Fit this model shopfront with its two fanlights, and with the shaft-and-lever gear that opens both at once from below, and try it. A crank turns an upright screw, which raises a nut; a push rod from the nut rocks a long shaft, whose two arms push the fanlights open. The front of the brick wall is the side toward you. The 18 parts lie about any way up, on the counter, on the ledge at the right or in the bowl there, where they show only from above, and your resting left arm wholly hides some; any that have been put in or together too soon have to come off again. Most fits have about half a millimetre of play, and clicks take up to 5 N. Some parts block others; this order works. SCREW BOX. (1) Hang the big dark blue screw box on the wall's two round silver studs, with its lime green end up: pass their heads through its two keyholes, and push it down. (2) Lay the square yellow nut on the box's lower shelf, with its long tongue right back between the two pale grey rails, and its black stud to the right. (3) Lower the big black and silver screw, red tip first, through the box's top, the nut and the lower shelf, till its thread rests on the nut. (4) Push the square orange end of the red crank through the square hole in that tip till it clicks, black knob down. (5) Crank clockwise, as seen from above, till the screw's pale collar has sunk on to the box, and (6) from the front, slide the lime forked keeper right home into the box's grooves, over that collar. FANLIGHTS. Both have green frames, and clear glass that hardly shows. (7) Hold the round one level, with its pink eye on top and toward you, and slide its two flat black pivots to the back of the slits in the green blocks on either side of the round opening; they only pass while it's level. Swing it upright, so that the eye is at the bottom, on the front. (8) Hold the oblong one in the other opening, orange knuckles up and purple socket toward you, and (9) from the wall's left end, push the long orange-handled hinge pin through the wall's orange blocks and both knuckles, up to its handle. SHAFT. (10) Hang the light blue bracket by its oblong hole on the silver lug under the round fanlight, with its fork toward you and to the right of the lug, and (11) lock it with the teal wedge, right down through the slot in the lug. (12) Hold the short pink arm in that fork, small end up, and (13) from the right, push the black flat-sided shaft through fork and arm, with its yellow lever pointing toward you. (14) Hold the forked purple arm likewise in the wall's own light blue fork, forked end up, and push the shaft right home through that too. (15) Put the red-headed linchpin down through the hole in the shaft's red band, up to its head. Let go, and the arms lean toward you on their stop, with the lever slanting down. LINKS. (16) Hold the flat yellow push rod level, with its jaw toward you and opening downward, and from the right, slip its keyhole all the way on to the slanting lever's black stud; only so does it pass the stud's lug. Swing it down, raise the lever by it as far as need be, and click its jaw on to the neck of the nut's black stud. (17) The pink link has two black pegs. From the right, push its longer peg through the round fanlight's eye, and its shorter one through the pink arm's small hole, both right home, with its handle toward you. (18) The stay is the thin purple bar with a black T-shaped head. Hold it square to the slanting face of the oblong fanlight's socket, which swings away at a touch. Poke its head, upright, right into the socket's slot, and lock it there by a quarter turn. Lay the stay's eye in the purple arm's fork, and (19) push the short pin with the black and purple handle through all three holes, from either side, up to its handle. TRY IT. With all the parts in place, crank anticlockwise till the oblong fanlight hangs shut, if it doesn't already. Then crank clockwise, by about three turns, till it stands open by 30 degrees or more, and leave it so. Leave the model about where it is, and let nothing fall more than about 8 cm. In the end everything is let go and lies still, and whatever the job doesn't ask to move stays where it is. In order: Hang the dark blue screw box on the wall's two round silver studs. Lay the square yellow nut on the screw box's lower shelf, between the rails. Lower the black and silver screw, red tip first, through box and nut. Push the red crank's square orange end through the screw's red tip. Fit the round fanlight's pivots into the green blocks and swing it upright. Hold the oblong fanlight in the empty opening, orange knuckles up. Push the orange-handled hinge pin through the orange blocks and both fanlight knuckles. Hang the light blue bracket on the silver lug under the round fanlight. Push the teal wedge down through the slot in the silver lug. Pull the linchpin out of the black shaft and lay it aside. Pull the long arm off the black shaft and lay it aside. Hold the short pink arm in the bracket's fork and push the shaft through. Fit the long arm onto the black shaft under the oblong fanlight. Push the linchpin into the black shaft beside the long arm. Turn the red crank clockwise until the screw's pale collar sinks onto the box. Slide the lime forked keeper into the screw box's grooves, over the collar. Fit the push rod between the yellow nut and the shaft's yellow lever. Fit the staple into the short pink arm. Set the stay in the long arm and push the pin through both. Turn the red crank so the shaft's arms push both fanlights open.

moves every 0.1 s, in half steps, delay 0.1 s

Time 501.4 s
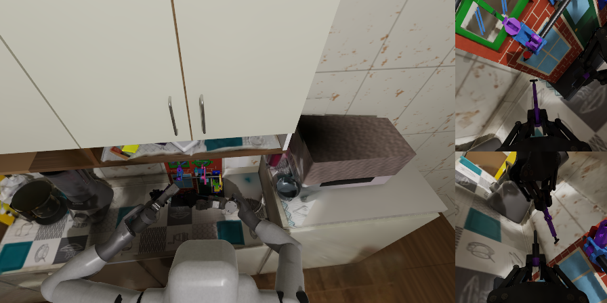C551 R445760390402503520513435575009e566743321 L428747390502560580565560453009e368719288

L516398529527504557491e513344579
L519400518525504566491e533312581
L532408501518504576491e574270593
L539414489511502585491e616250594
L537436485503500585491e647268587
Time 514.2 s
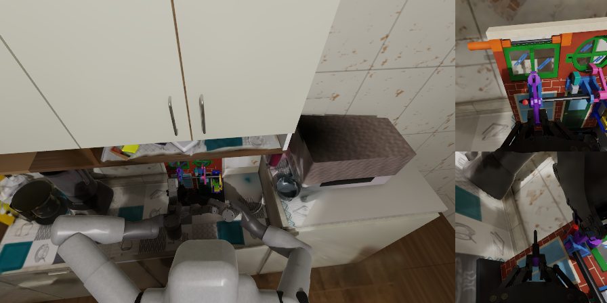C551 R453754391413515548521424561009e578741317 L446737396492531595600502508009e383680315

R546454506500514480492
R543454512496508482492
R545454516494506481492
R538452525489498483492
R529452533485488485492
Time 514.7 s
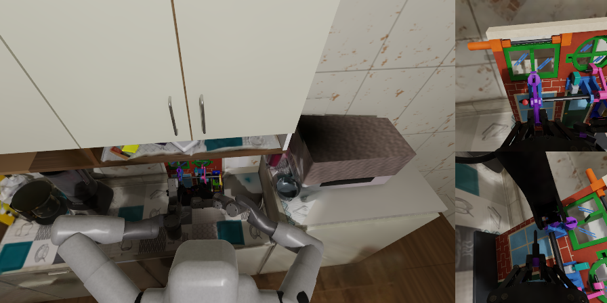C551 R463745393420534550510426566009e583732320 L446737396492531595600502508009e383680315

R510458545486480495492
R490466547488474503492
R485484537492480503492
R487490531496488506492
R493498515498494504492
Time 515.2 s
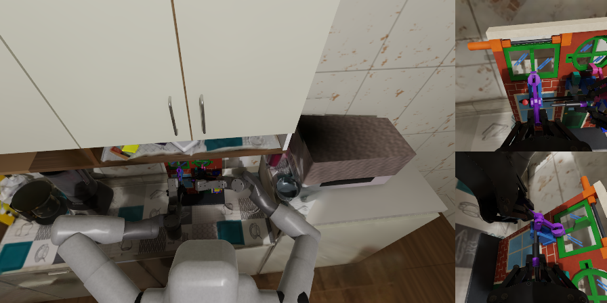C551 R461739401413538530496432574009e579724327 L446737396492531595600502508009e383680315

R501500508
hold
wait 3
R496498504500498502492
R492496503500496504492
R494498503
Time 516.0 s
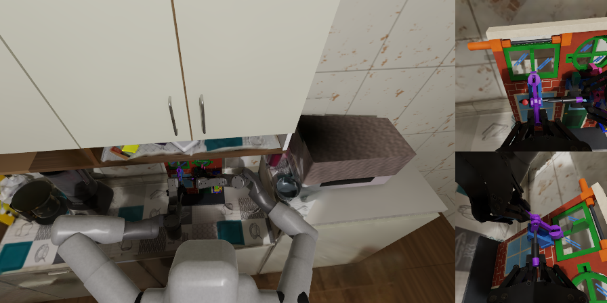C551 R460739402412537529496432574009e577724328 L446737396492531595600502508009e383680315

hold
hold
hold
hold
hold
R498502498
R496502498
R498502498
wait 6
R498502500
R496502500
R494502499
R490502497
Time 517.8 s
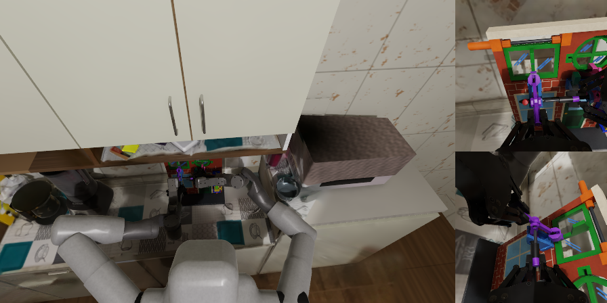C551 R459739402411536528496433574009e576724328 L446737396492531595600502508009e383680315

R492502499
R494502499
R496500500
R496500500
hold
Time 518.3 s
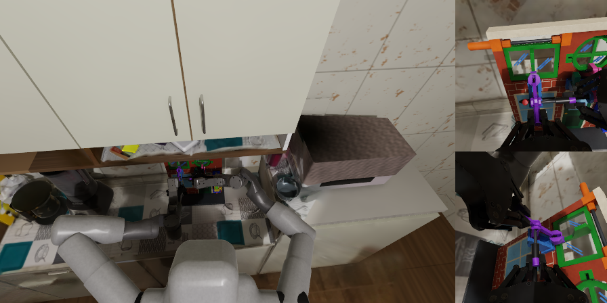C551 R458739402411536528496433574009e575725329 L446737396492531595600502508009e383680315

hold
hold
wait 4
L500502500506500495491
L500506498513500487491
L498510496507500491491
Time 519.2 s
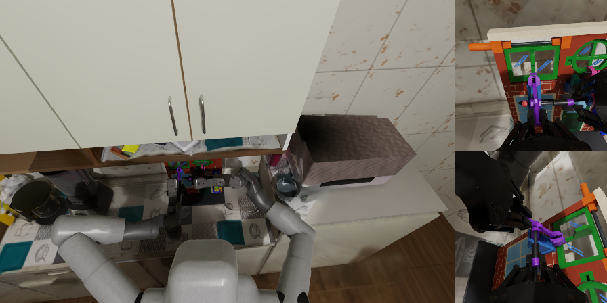C551 R458739402411536528496433574009e575725329 L447737396493527596600498508009e383681315

L498506498
hold
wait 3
R496500498
R494500498
R492500497498498498492
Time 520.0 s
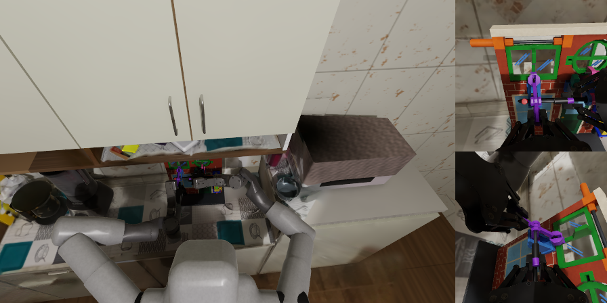C551 R457739402411536528496433574009e575725329 L446738396494526596600496507010e382683315

R490500497
R490500499
R490502497
R492502497
R492504497500500498492
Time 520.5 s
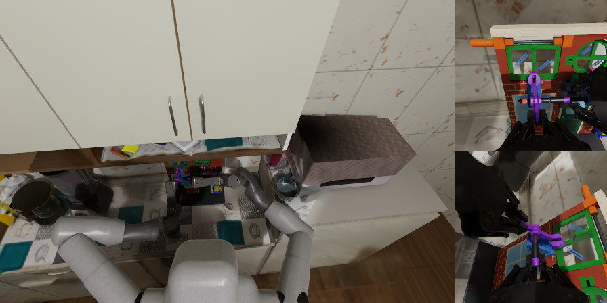C551 R456739402412537528495433574009e574724330 L446738396494526596600496508009e382683315

R492504495
R494504496
R498504496
R498504498
R498504498
R498504496
R498504496
R498504498
R498504498
R498504498
R498504498
R498504498
R498504498
R498504498
R498504498
R498504498
R498504498
R498504498 L500500498500500500514
R498504498 L500500496500500500509
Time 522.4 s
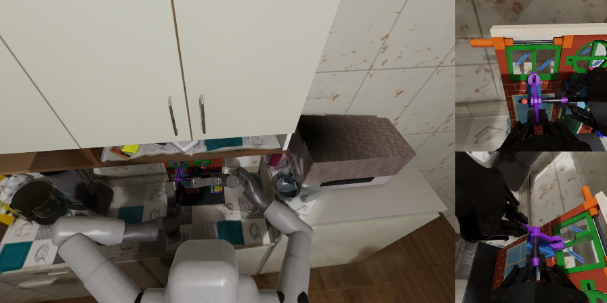C551 R455739402412538528495433574009e573724330 L446738396494526596600496508010e382683315

L500500496500500500506
R504500502
R504500502 L500502496
R504498502 L499506494e492518497
R504498502 L499516490e492526499
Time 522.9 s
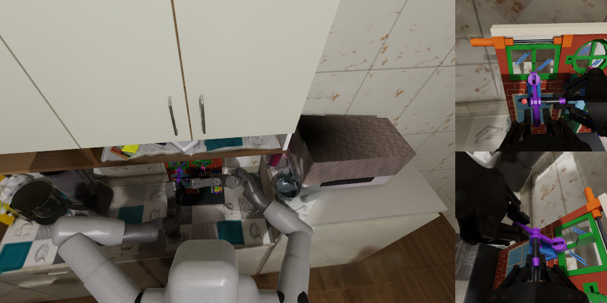C551 R454739401412538527494433574009e573724330 L447738395494526596600496507018e382683315

L497522488
L499524486
L499524486
L501516490
L500506496e494514498
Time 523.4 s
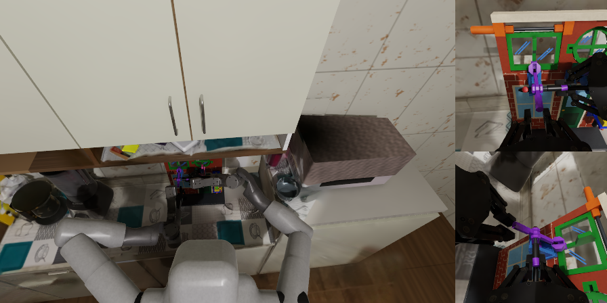C551 R455739401412538527494433574009e573724330 L446743392494526596600496508018e381687316

Le494512496
hold
hold
hold
R496500500490500501492
R490500499480498502492
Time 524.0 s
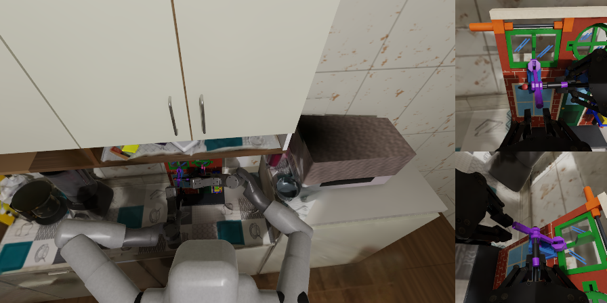C551 R455739401412539526495436576009e573724330 L446743392494526596600496507018e381689315

R490500501500498502492
R494498503522500502492
R494504496522498500492
R493506491518498500492
R493506491494498499492
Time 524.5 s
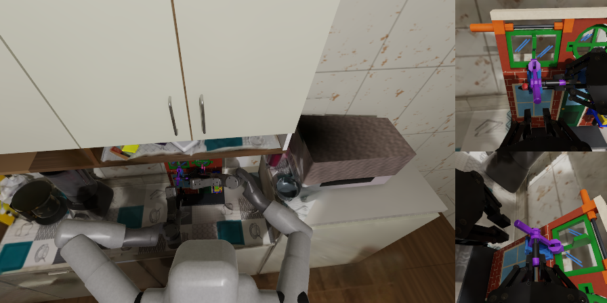C551 R454738402411535530495428569009e572724330 L446743392494526596600496507018e381689315

R493506487472498498492
R490500495480500498492
R490498497492500499492
R490496499510498501492
R488496501528498502492
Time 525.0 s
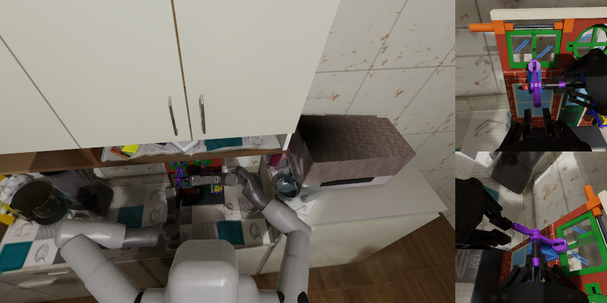C551 R454738402412538527495435576009e572724331 L446743392494526596600496507018e381689315

R488502495518498502492
R487508489
R487508489494498499492
R487510487488498501492
R485508487492498499492
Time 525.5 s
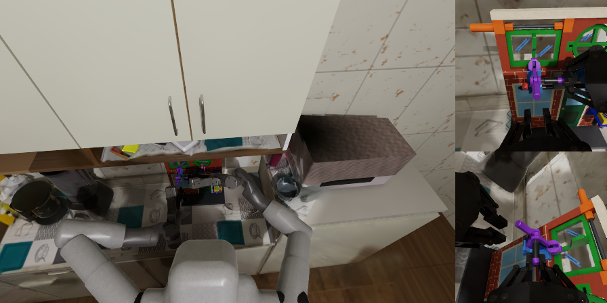C551 R454738403411536530496431572009e572724330 L446743392494526596600496507018e381689315

R485508487
R485508487
R485508487
R485508487
R485508487
R485508487
R485508487
R485508487
R485508487
R485508487
R485508487
R485508487
R485508487
R485508487
R485508487
R485508487
R491506493506496499492
R498506500514496497492
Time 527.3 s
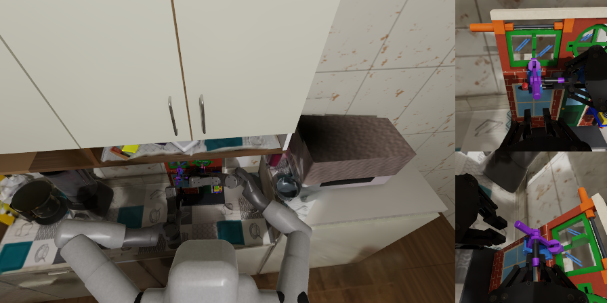C551 R453738403412536530496431572009e572724330 L446743392494526596600496507018e381689315

R496508498506498499492
R497510494496498498492
R497510492482498496492
R495508492470500497492
R496502496488500499492
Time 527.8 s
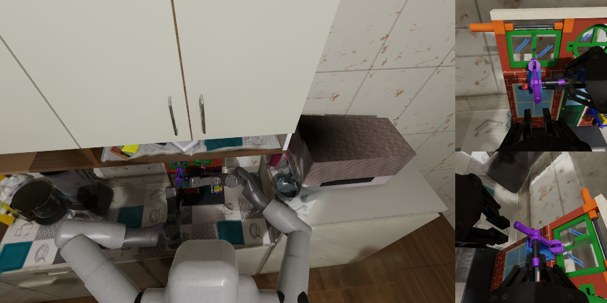C551 R454738402412539526495438578009e572723331 L446743392494526596600496507018e381689315

R496498500510500499492
R496500500522498500492
R496500498526498502492
R496502496504498500492
R497504494484498499492
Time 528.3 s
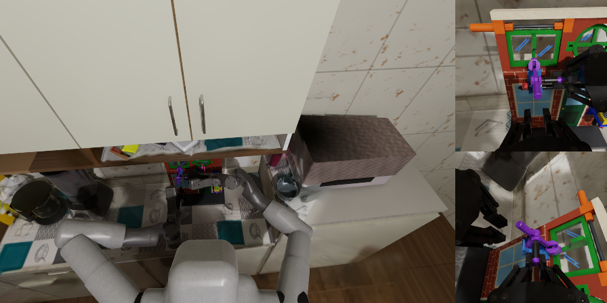C551 R453738402411536529495429571009e572724330 L446743392494526596600496507018e381689315

R494500499478500498492
R490500495478498500492
R490500497502498502492
R488500499522500502492
R489504489522498502492
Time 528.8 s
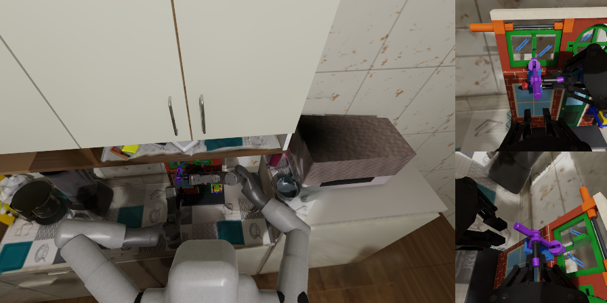C551 R453738403412537528495432573009e571723331 L446743392494526596600496507018e381689315

R491504487516496501492
R491506485494496499492
R489506483474498498492
R485502491486498499492
R482498496506496501492
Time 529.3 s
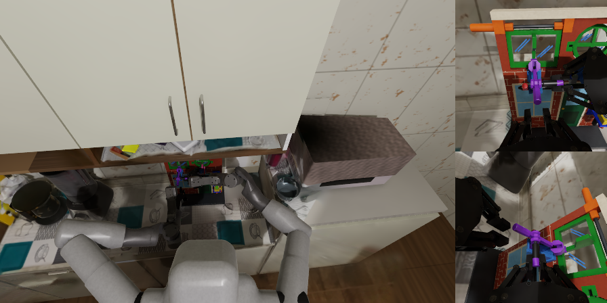C551 R453738402412538527495435576009e571723331 L446743392494526596600496507018e381689315

R484500495508498501492
R485504491
R485506489
R487506489
R487506489
R485506489
R485506489
R487506489
R485506489
R485506489
R485506489
R485506489
R485506489
R485506489
R487506489
R487506489
R485506489
R487504489490496499492
R489504489480494498492
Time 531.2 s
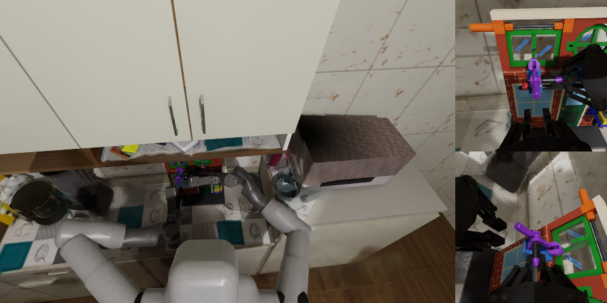C551 R453738403412538528495434575009e571723331 L446743392494526596600496507018e381689315

R489504491498494500492
R487502493520496502492
R489504489522498502492
R489504487518498502492
R489506483494496499492
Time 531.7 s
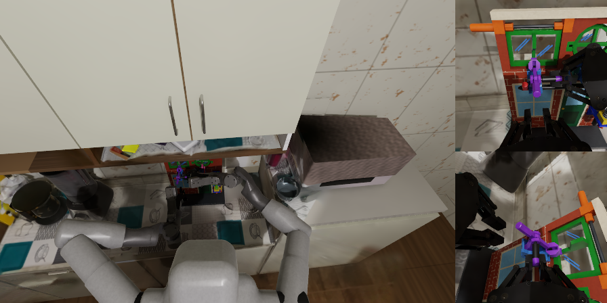C551 R453737403411535530495429570009e571723331 L446743392494526596600496507018e381689315

R490506481472496498492
R487500489480498498492
R487496493492498499492
R486496495510498501492
R486494497528496502492
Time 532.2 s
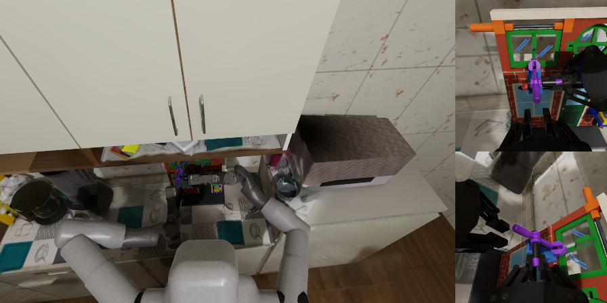C551 R452738402412539526494436577009e570722332 L446743392494526596600496507018e381689315

R487500491518496504492
R487504489
R487504487494496499492
R487506487488496499492
R487504487492496499492
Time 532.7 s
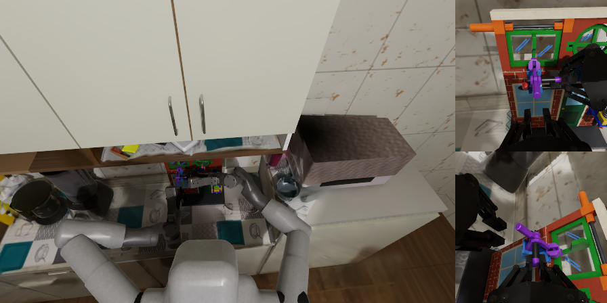C551 R452738403411537528494432573009e571723331 L446743392494526596600496507018e381689315

R487504489
R487504489
R487504487
R487504487
R487504489
R487504489
R487504487
R487504487
R487504489
R487504489
R487504487
R487504487
R487504489
R487504489
R487504487
R487504487
R487504489506498501492
R485504489514498501492
R485504487494496499492
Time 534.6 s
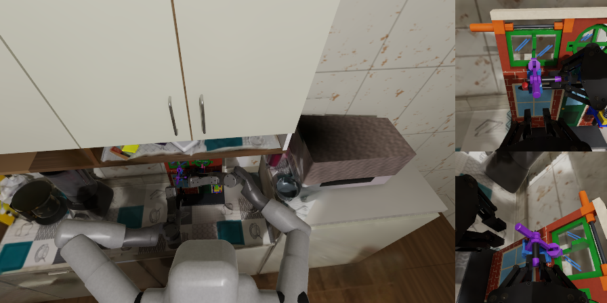C551 R452737403411536530495429570009e571722331 L446743392494526596600496507018e381689315

R485506485470496499492
R483504487488496499492
R483502491512496499492
R483504489510496501492
R485504487
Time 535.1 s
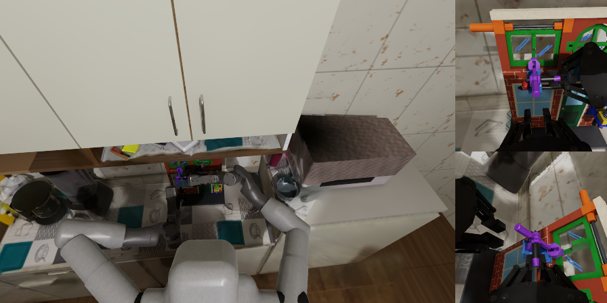C551 R452737403412538527494433574009e570722332 L446743392494526596600496507018e381689315

R485506487
R485506487
R485504487
R485506487
R485506487
R485506487
R485506487
R485504487
R485504487
R485506487
R485506487
R493502493500498500492
R500500502500500500492
R502500500500500500514
R502500498500500500510
R500498498500500500507
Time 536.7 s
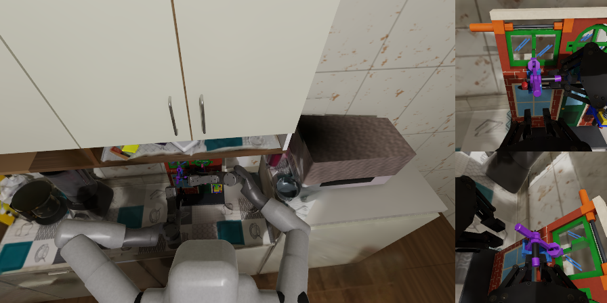C551 R452738403412538528495433574014e570722332 L446743392494526596600496507018e381689315

R496496496
R501494494
R507490493
R515488489
R519484488
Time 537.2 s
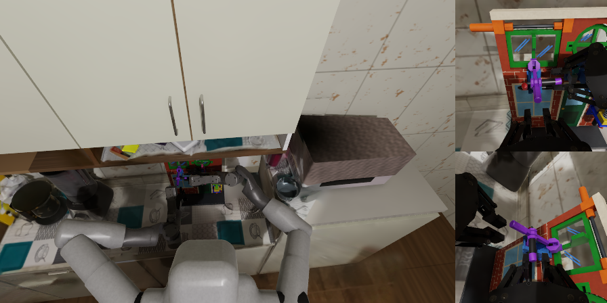C551 R455737403412538528495433574018e573722331 L446743392494526596600496507018e381689315

R521484490
R521484490
R511488491
R501492494
R494496496
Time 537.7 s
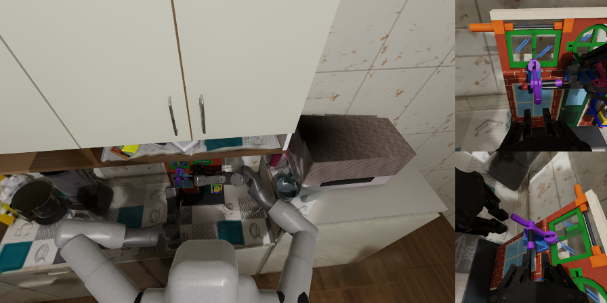C551 R459735401412538528495433574018e577721329 L446743392494526596600496507018e381689315

R494496496
R494496496
R496496496
R496496498
R496496498
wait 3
L506526504500508498500
L511550509498514498500
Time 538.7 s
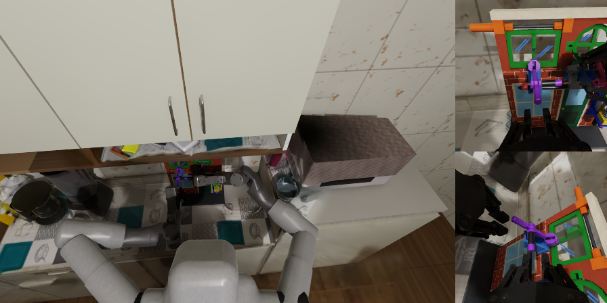C551 R459735401412538528494433574018e577721329 L447743392496526597600495506018e380690315

L511594515494522496500
L520618520497532494500e478576480
L513638515495532494500e478588476
L513646511493532491500
R493488483492500505514 L513624507497530494500
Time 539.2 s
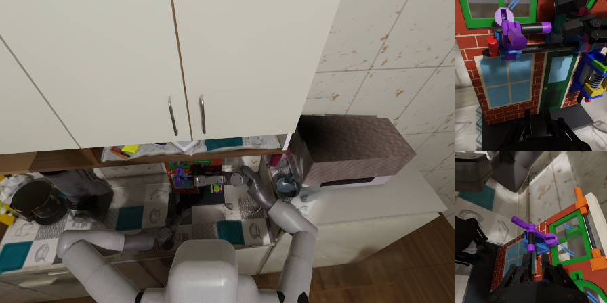C551 R459734401412538528494433574018e577722329 L455772397527527592596487476018e377704312

R487476467483502513514 L512608503496526496500e508558499
R483472444472504522509 L508580501498520498500e504550494
R478474428464508527500 L502556502498512498500
R480494424463512531500 L504526502
R484514426463514533500 L502508502
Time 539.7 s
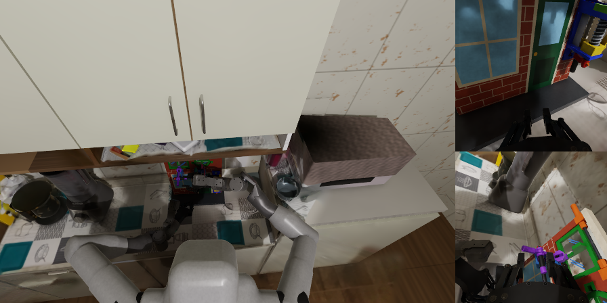C551 R454727389407527525509452587032e579728325 L457789397542527586591484461018e379713312

R499552442461520533500
R510574453463526531500
R530608472468530527500
R541622485474532526500
R556632505478534520500
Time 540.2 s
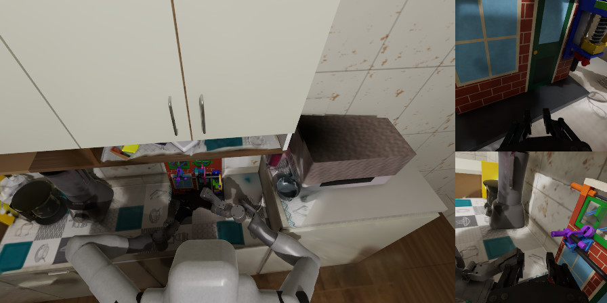C551 R457741379409508541540485590032e582747307 L457790397542527586591484461018e379714312

R561630515483532517500
R570628530487532511500 Le497506494
R573622536489532507500 Le497506492
R578608547492534505500 L496500500
R580600555496534504500
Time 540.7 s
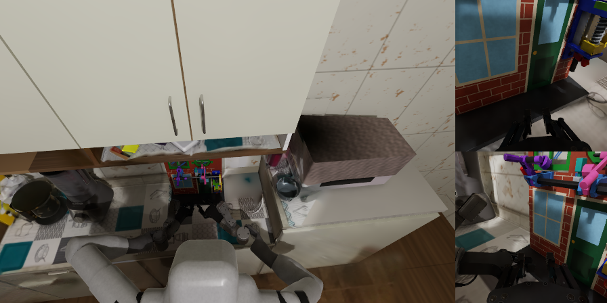C551 R473770386425502566566501575032e583756290 L457790397543527586590484461018e379715312

R583584565500534500500
R584574573500534498500
R572546574502532498500
R560528569504528496500
R526508554504514498500
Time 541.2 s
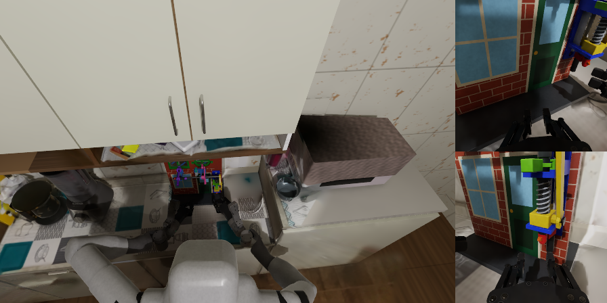C551 R493786404448501585585501552032e577760288 L457790397542527586591484461018e379715312

R498504542
R492500521
R499500508
R502504500
hold
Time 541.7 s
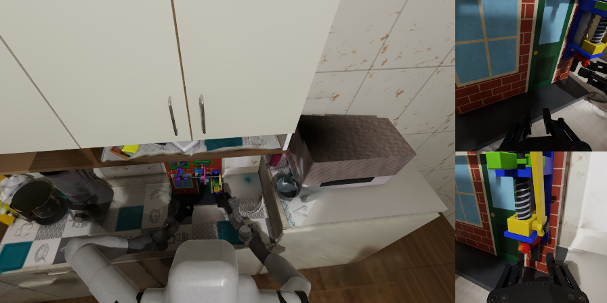C551 R494787411451500587587500549032e572761293 L457790397542527586590484461018e379715312

hold
R495504510
R488504519
R486500523
R486500523
R488500519500502500490
R491500513500502500490
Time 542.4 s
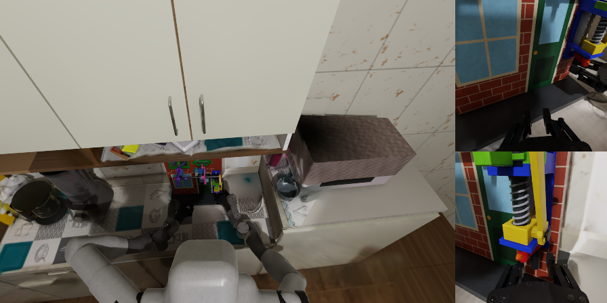C551 R492787416452500588588500548030e569761296 L457790397542527586590484461018e378715312

R496502506500500500493
R492502501
R490502501498498498493
R490502503498498498493
R488502501500498500490
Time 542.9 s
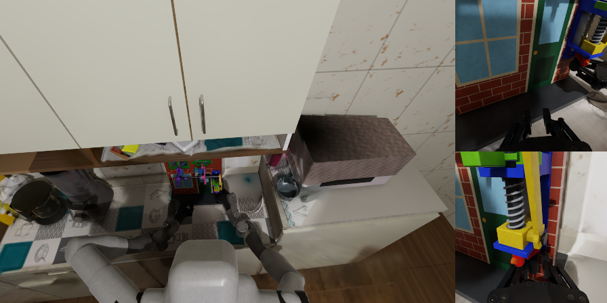C551 R493787418453500588588500547016e567761297 L457790397542527586590484461018e378715312

R488502495500496500492
R490502495498498500495
R490500497
R492500497
R492500497
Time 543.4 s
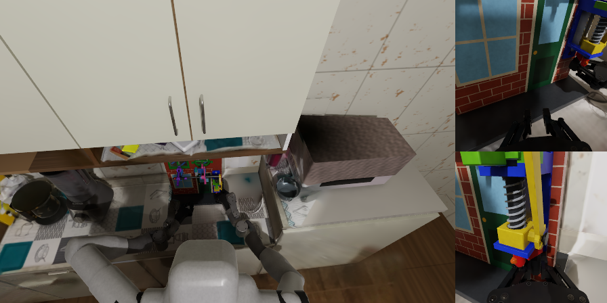C551 R492787418453500588588500547013e567761297 L457790397542527586590484461018e378715312

R492500497500498500505
R492500497
R492500497
R492500497
R492500497
R492500497
R492500497
R492500497
R492500497
R492500497
R492500497
R492500497
R492500497
R504502496500498500490
R516504495
R521504492
R519504490
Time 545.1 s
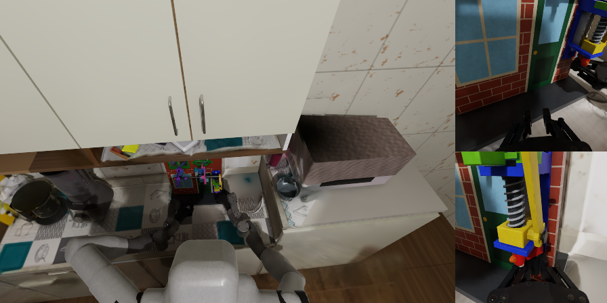C551 R493787417452499587587500548012e568760297 L457790397542527586590484461018e378715312

R515504487
R513504485
R511504483
R507504483
R504504482500498500490
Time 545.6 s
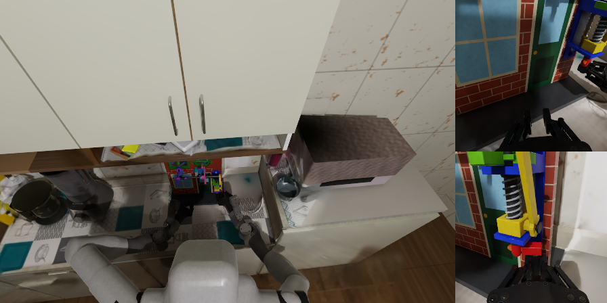C551 R496787414452499588588500548012e571761294 L457790397542527586590484461018e378715312

R502504480
R498506478
R494506477
R488506477500498500505
R486504477
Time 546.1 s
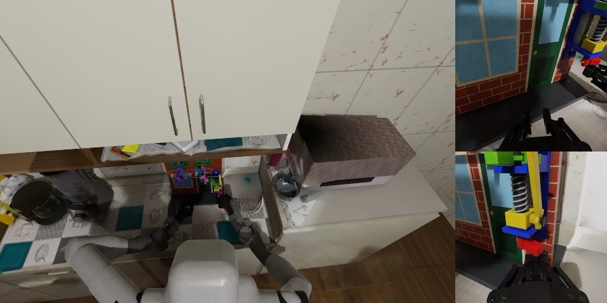C551 R495787410452499587587500548012e573761291 L457790397542527586590484461018e378715312

R486504479
R487504483
R487504487
R487502487
R485502487
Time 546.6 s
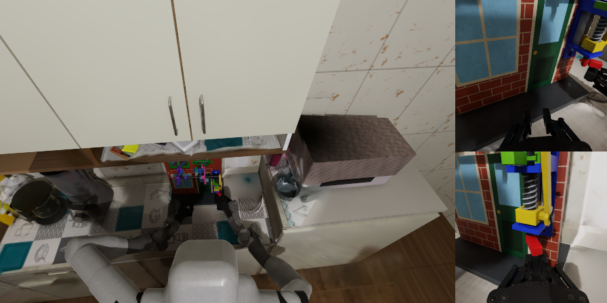C551 R494788407452499587587500548013e573761290 L457790397542527586590484461018e378715312

R485502487
R485502487
R483502487
R483500489
R481500488
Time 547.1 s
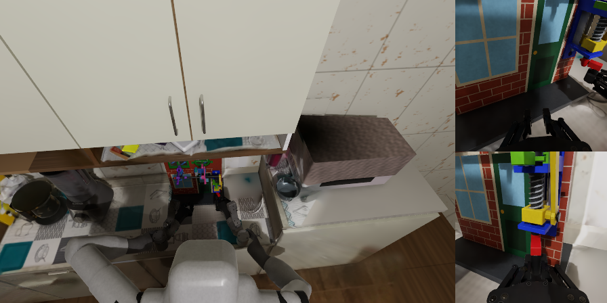C551 R492787406452499588588500548013e573762289 L457790397542527586590484461018e378715312

R481500488
R481500490
R481500490
R481500492
R483498493
